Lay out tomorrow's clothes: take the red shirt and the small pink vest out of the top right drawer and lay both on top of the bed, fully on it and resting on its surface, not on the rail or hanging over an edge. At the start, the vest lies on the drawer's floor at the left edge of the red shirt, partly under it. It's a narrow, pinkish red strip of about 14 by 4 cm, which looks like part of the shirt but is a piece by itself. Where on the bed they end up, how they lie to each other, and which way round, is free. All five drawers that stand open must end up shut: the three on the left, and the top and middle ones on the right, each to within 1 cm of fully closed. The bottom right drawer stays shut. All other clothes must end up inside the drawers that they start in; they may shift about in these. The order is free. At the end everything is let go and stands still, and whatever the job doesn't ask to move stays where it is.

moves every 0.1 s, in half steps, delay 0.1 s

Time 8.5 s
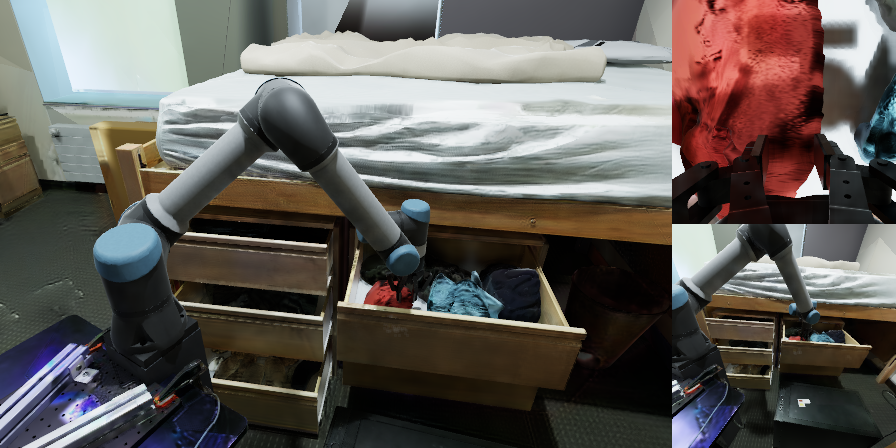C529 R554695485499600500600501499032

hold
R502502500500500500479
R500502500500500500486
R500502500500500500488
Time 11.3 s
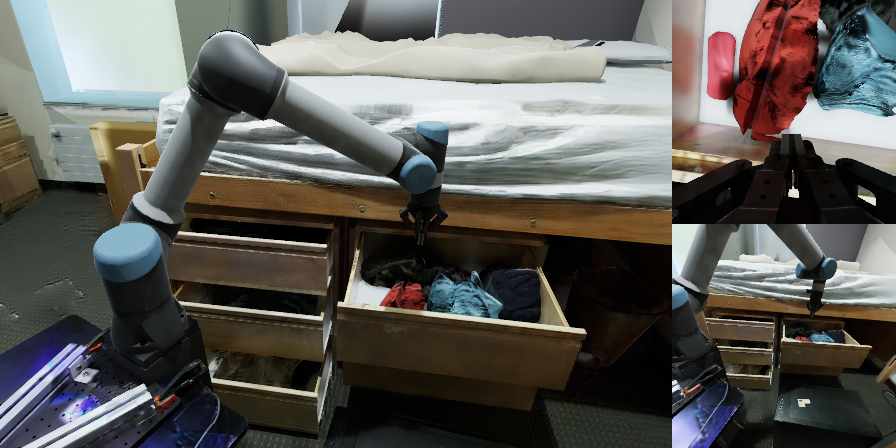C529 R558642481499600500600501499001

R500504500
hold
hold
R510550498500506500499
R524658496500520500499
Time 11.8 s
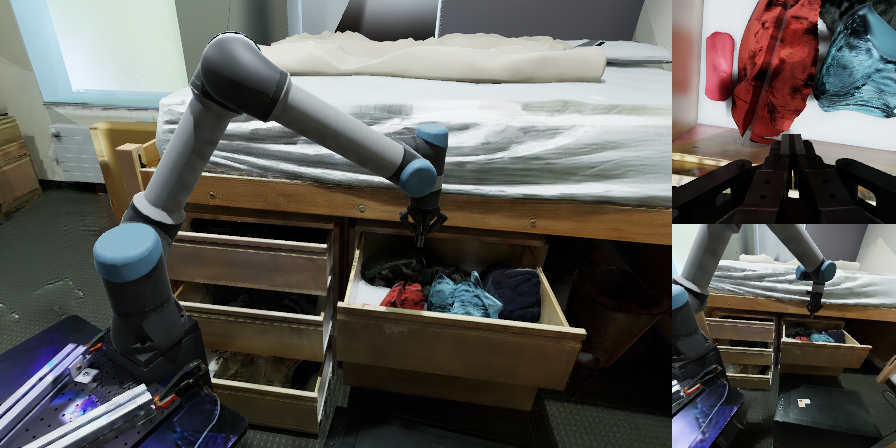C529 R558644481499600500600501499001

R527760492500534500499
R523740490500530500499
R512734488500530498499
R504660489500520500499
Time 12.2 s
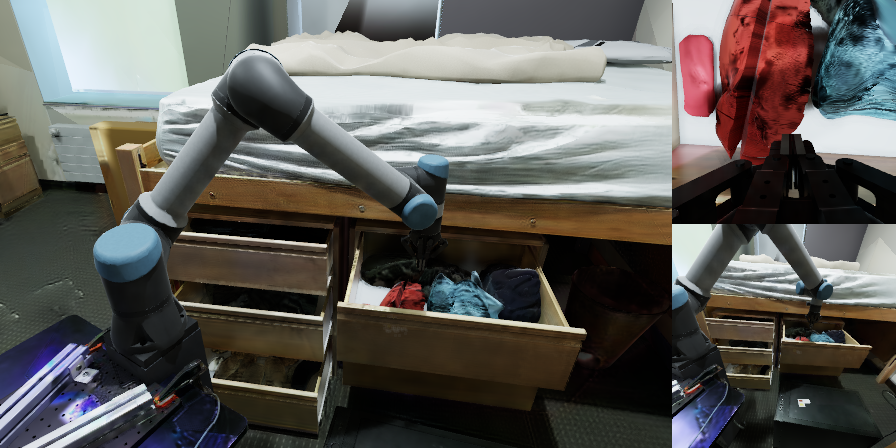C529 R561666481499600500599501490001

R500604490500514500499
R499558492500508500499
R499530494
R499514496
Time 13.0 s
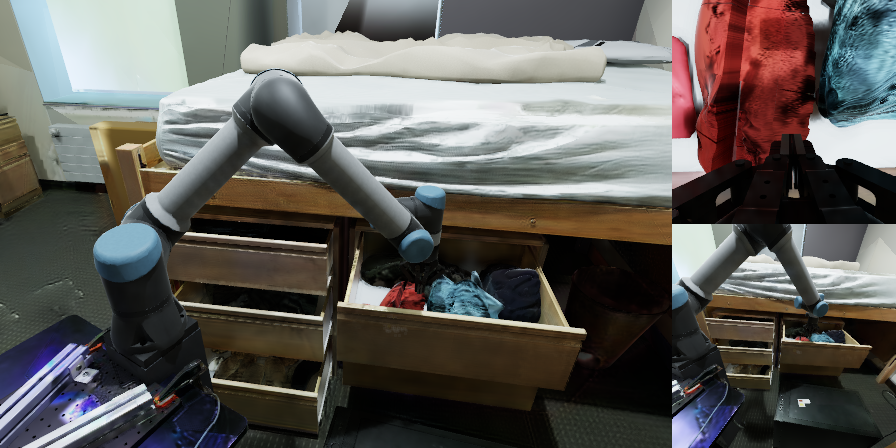C529 R562682479500600500598500482001

hold
hold
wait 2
R500508502500500500531
R501518504500500500531
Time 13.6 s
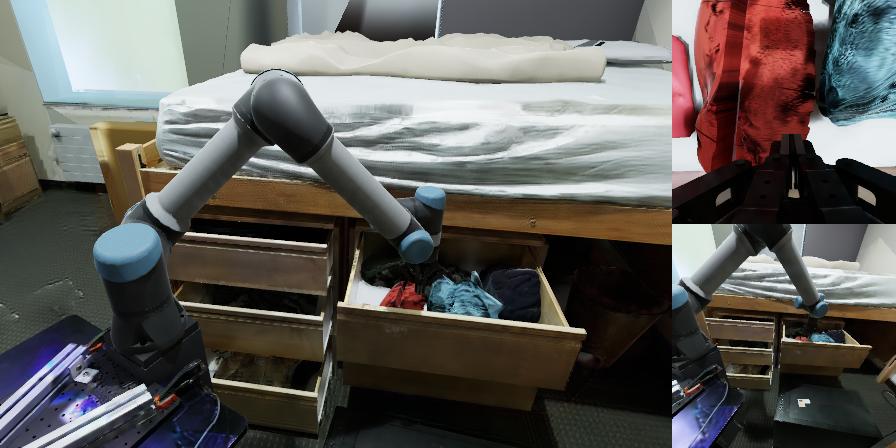C529 R561683479500600500598500482001

R503526504500500500531
R503530506500500500531
R503530506500500500519
R503528506500500500505
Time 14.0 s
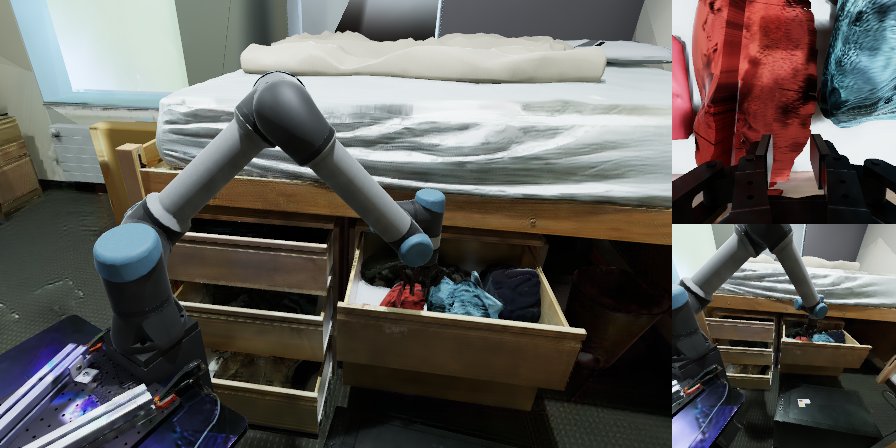C529 R561685479499600500598501482030

R503528504
R503526504
R503524504
R503522504
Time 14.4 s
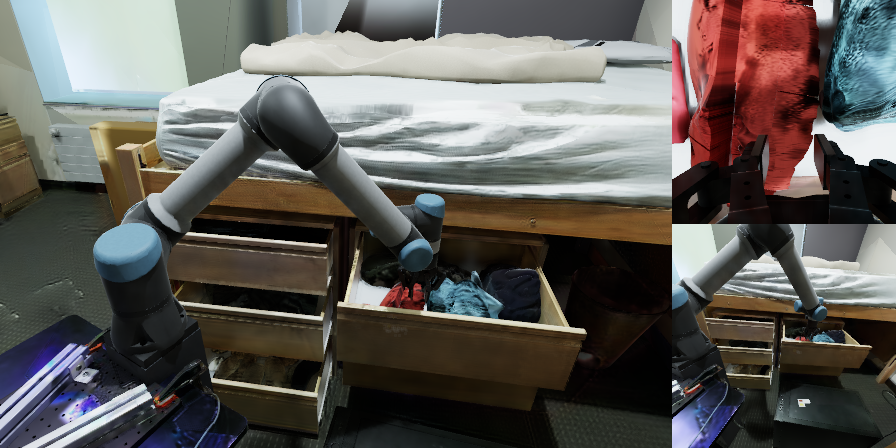C529 R561689479499600500598501482032

R503520504
R503518504
R503514504
R503512504
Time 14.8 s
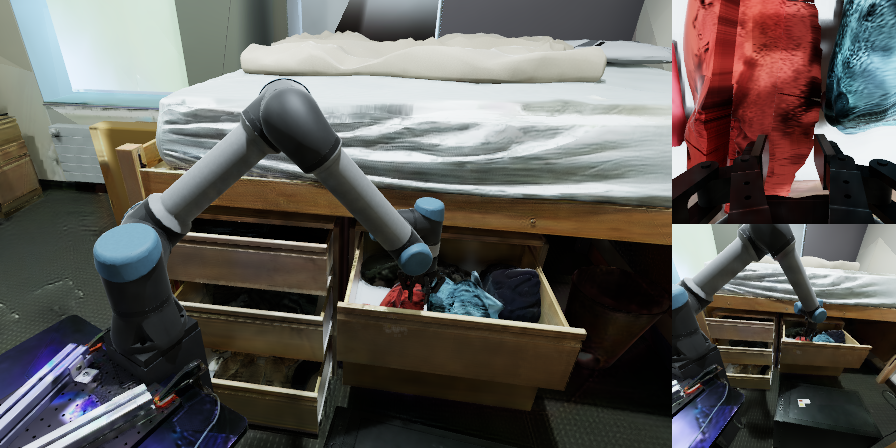C529 R561691479499600500598501482032

R503510504
R503510504
R503510504
R503510504
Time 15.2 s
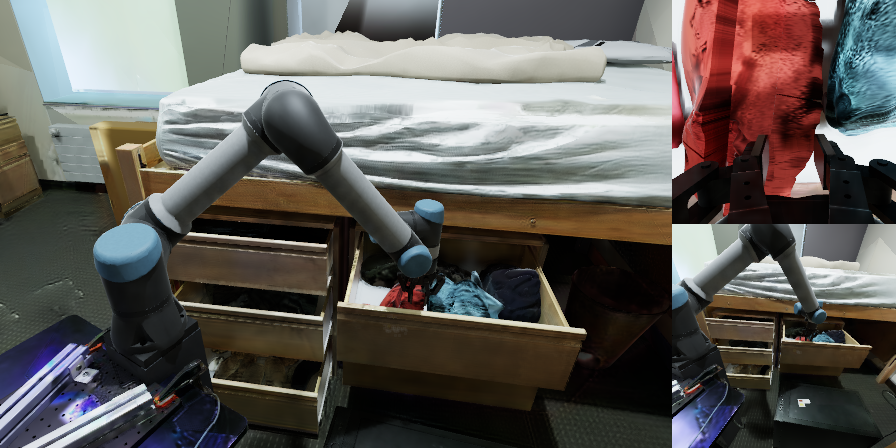C529 R561692479499600500598501482032

R503508504
R503508504
R503508504
R503508504
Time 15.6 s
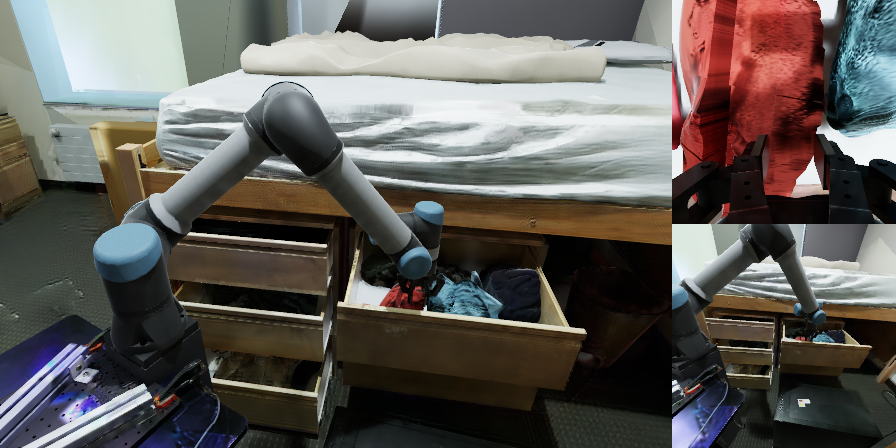C529 R561694479499600500598501482032

R503508504
R503508504
R503508504
R503508504
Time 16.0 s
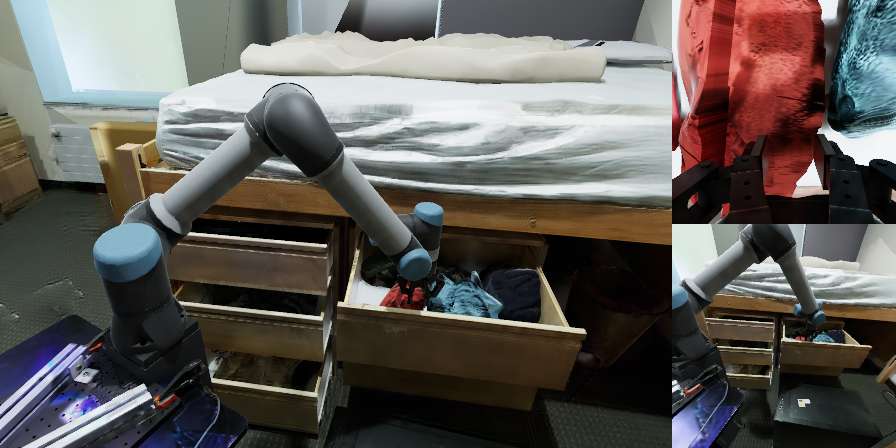C529 R561694479499600500598501482032

R503508504
R503506504502500498468
R503504504502500498468
R503502504500500498468
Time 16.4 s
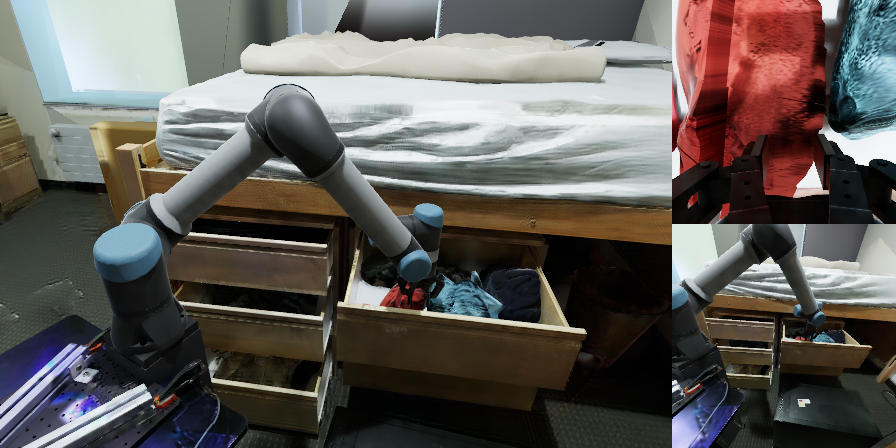C529 R561695479499600500598501482032

R501502504
R501504504500500500479
R499504504500500500487
R500502502500500500490
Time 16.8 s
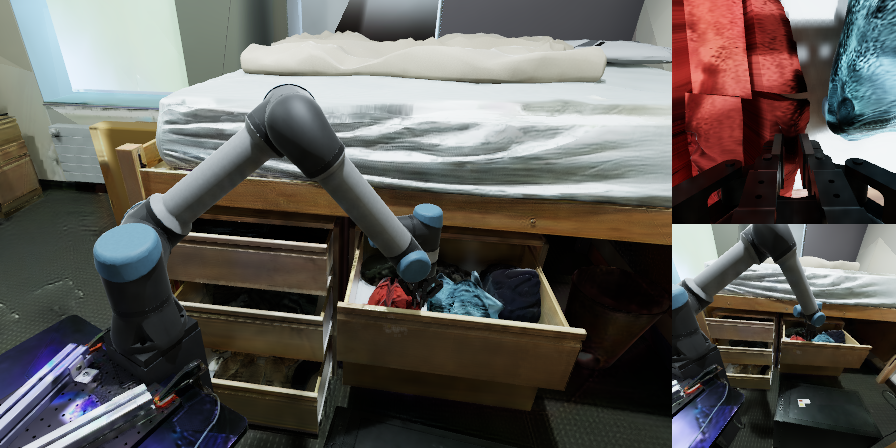C529 R562696479500600500598500482010

R502500502500500500490
R502498502500500500490
hold
hold
hold
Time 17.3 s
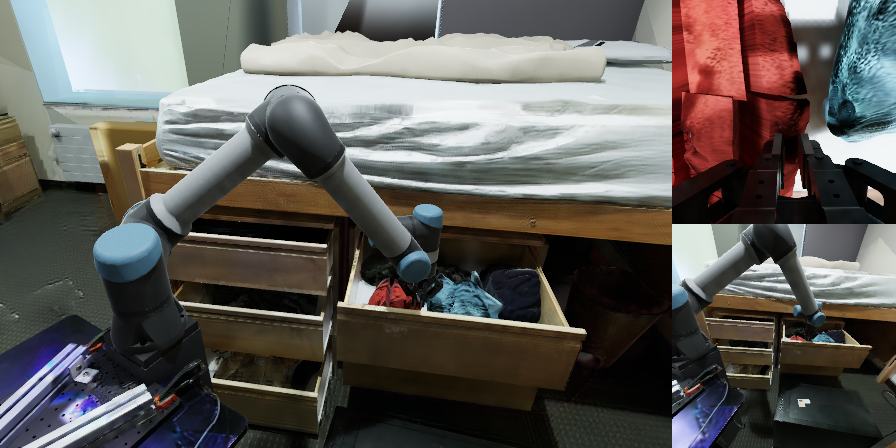C529 R562696480500600500598500482010

hold
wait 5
R504482499
R515432495
R529360491
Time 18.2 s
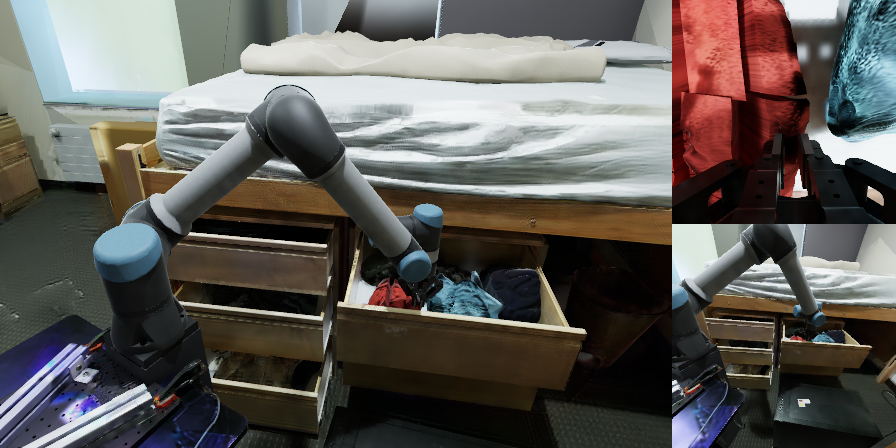C529 R562695480499600500598500482010

R540274483
R534298484
R529242477
R511202470
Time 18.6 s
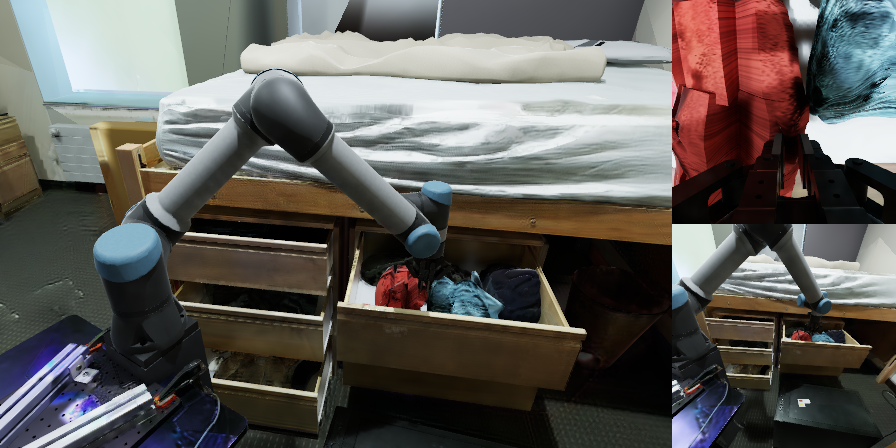C529 R565676479499600500598501482010

R506252473
R488222465
R486294474
R471278470
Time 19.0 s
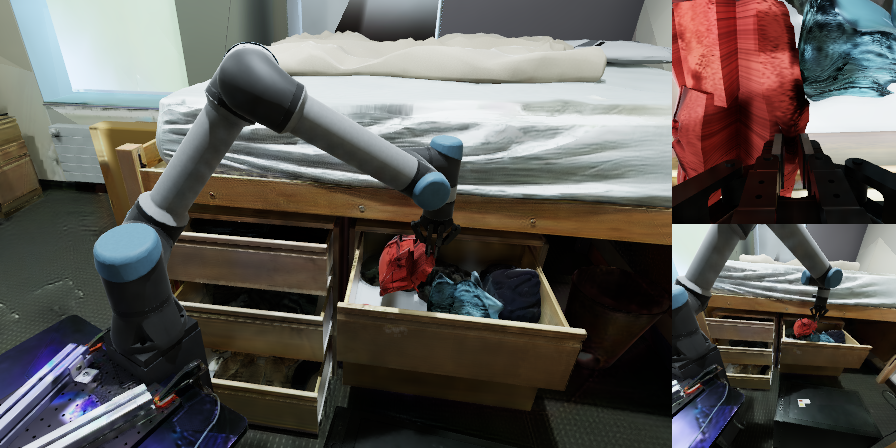C529 R566645476499600500598501482010

R463284470
R461312472
R470360478
R479410485
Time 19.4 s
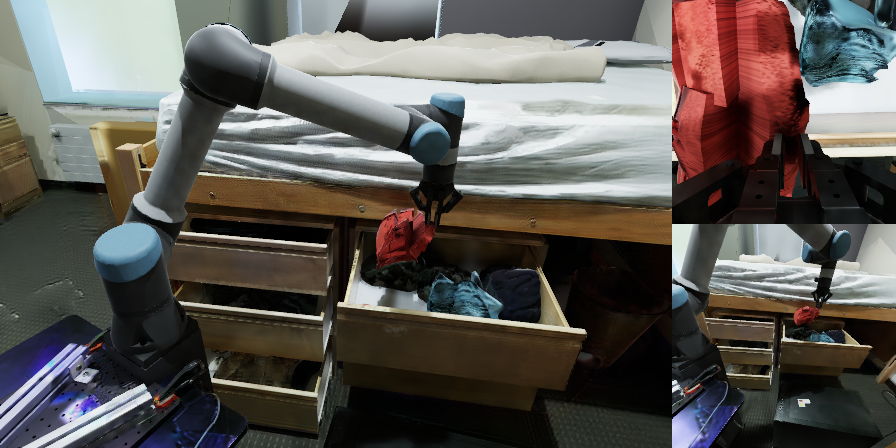C529 R562621473499600500598501482010

R490448489
R497472492
R499482496
R501488496
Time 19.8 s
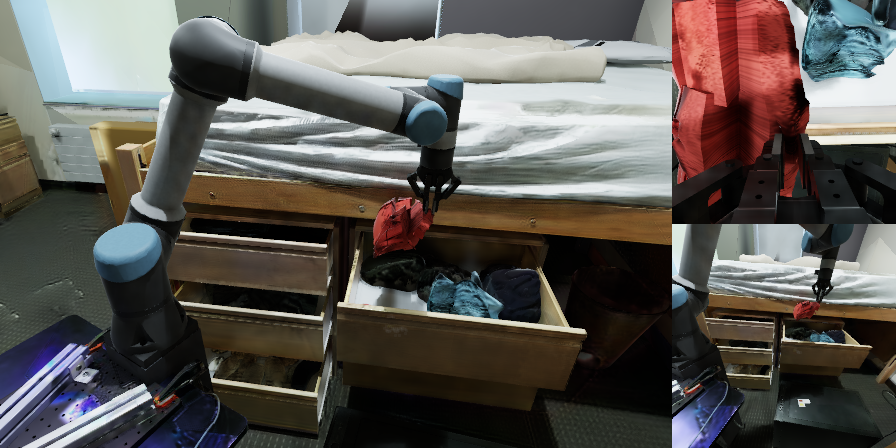C529 R560614472499600500598501482010

R502490498
R502494498
hold
hold
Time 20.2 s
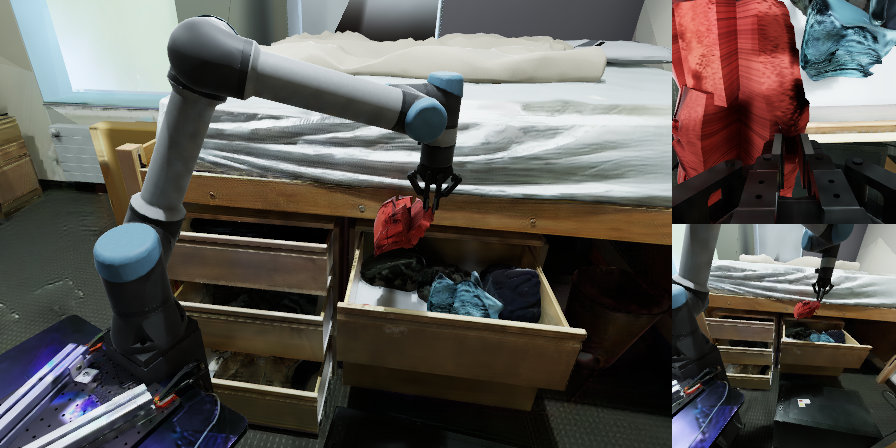C529 R560612471500600500598500482010

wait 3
R498490498502500498490
R491452493503506493490
R480396487508512485490
R460330476512522476490
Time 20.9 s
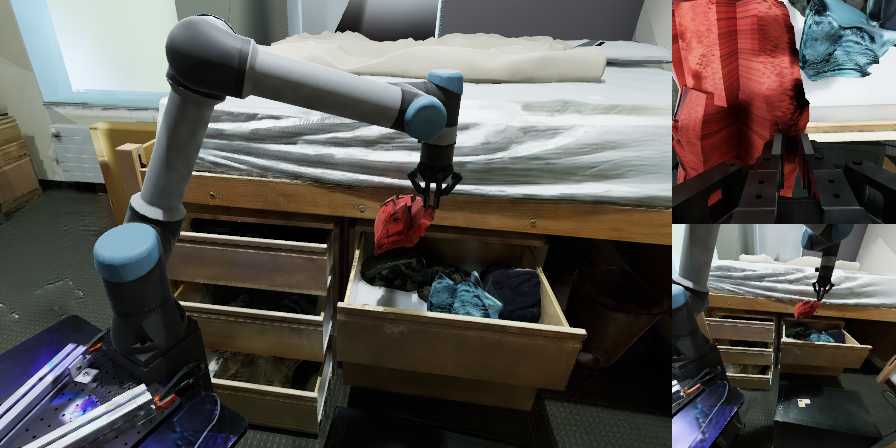C529 R560610471501600500598499481010

R434268468519530465490
R439304471516526471490
R414270467519532465490
R384246462522534460490
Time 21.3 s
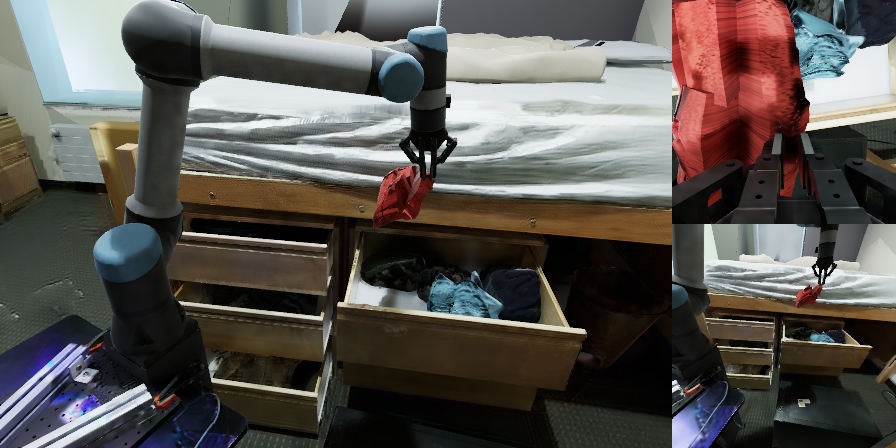C529 R555587468513599505595489471010

R400296470519528467490
R367272467522532462490
R338262465526534457490
R364312473521528466490
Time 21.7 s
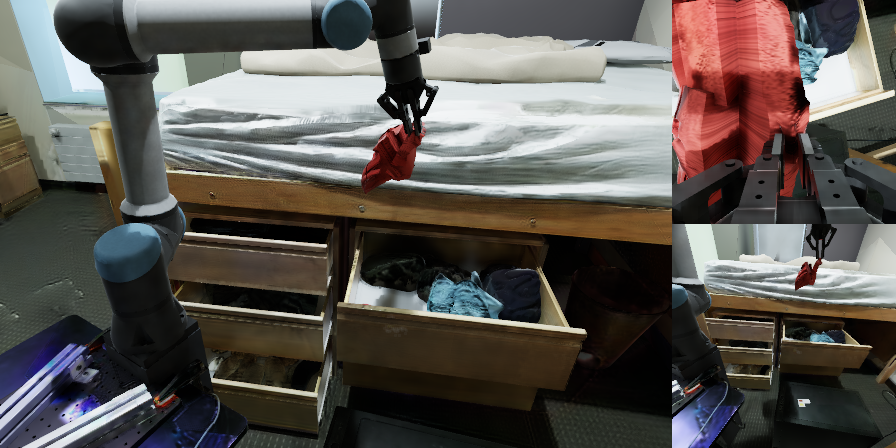C529 R542559464530595511588477458010

R338304473525530464490
R322310476526530461490
R355356481522522470490
R344360485523522468490
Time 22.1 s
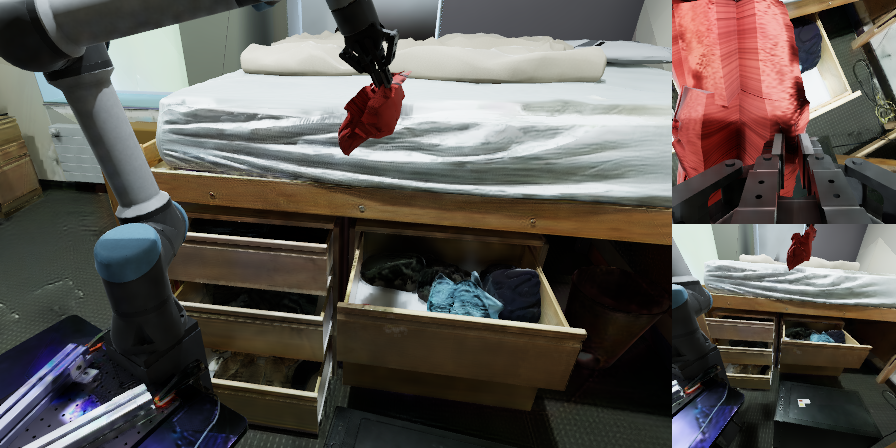C529 R524534460546587515577469445010

R346378488522520470490
R353394491520518472490
R380420495517514477490
R416450497512510486490
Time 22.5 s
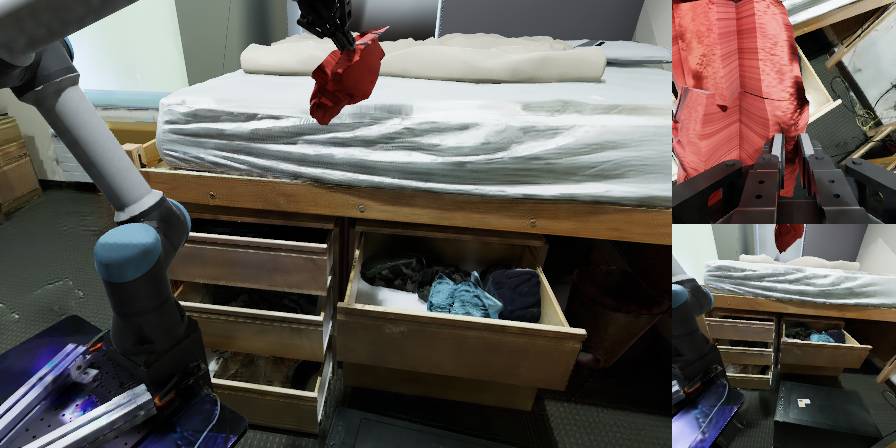C529 R506518458559579518568464436010

R451474498507506491490
R476490500504504497490
R488498500
R496502501
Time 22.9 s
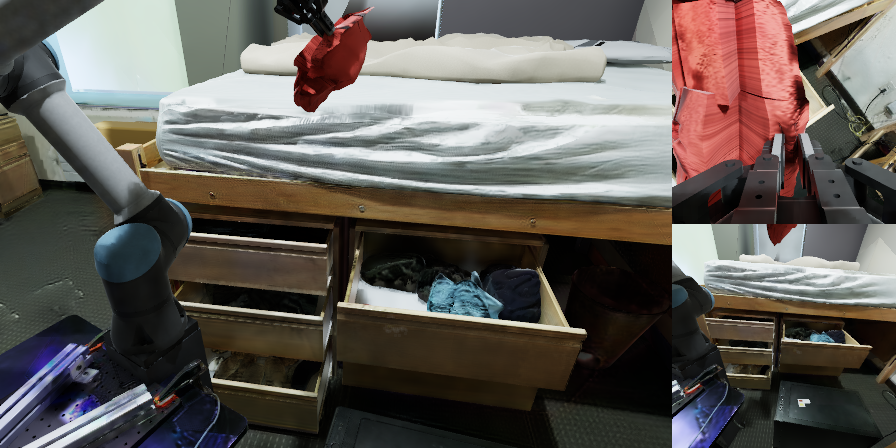C529 R498513458564575519563463432010

R498504500
R500504500
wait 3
R501502504
R504498512504500501490
R505494521509502503490
R508490537513504506490
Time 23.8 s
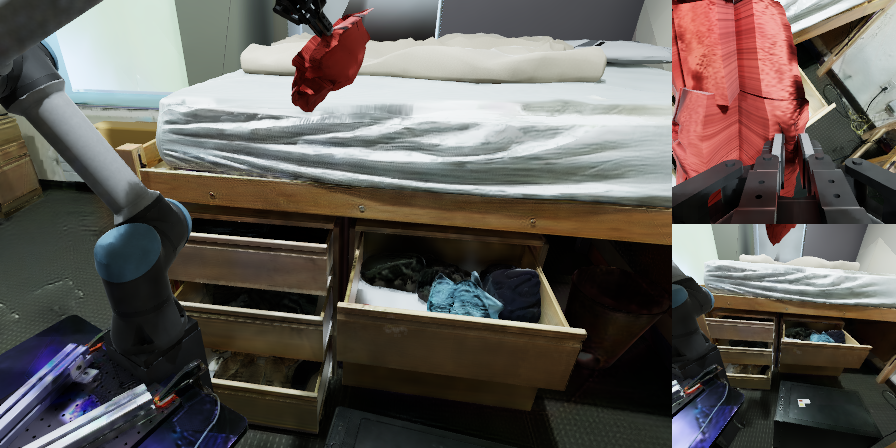C529 R497513458563575519563464431010

R511484555519508507490
R514480573524510510490
R515476591529512516490
R515474607533514519490
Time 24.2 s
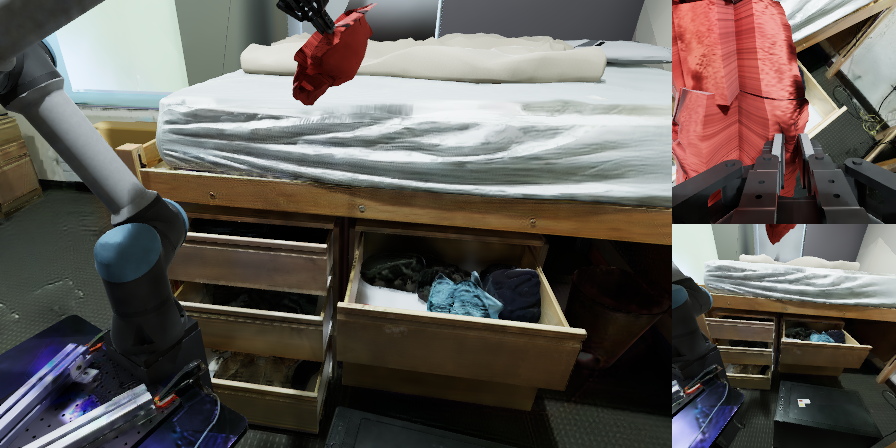C529 R498512464561576522562471427010

R512472624536516523490
R508472640539518526490
R503474658541520530490
R495476673542522532490
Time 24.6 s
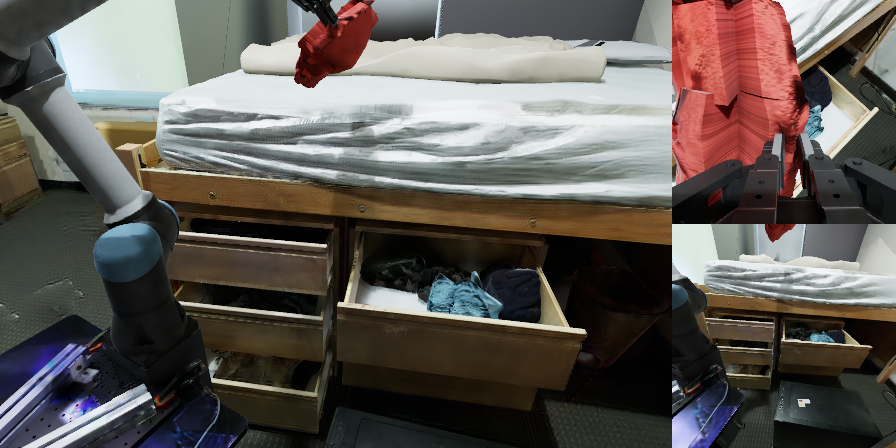C529 R500509478556577530559488420010

R487480686542524536490
R477482698541526540490
R465488708539526542490
R452492716538528545490
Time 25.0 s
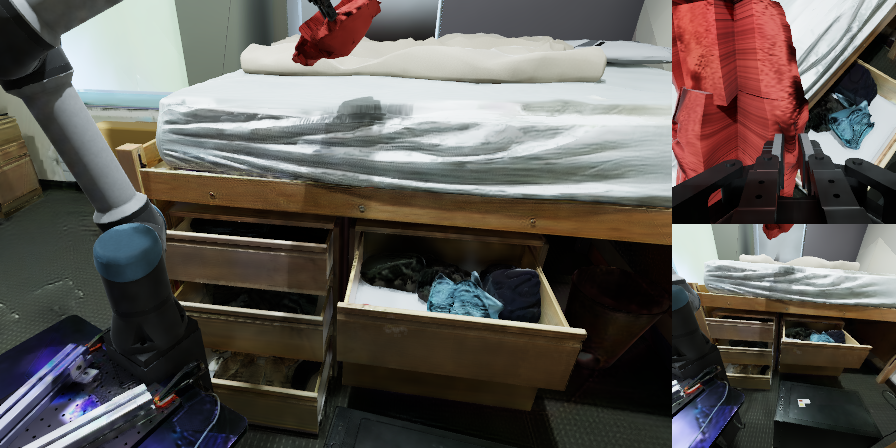C529 R499507499548579539551511415010

R437498723536528547490
R423502725532528549490
R409508725530528550490
R396514721526528550490
